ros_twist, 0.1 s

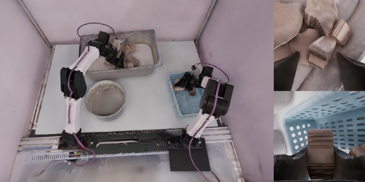R 359 -309 45, 52 56 -65, -5 -74 -67, 36. L 484 80 117, 26 -59 -76, -69 -67 28, 84. Camera -158 -29 966, 46 -1 -89, -1 -100 1

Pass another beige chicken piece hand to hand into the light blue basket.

right_twist: {linear: {x: -0.003, y: 0.000, z: 0.003}, angular: {x: 0.00, y: 0.00, z: 0.00}}
right_gripper: {position: 0.054}
left_twist: {linear: {x: -0.001, y: -0.004, z: -0.001}, angular: {x: 0.00, y: 0.00, z: 0.00}}
left_gripper: {position: 0.073}
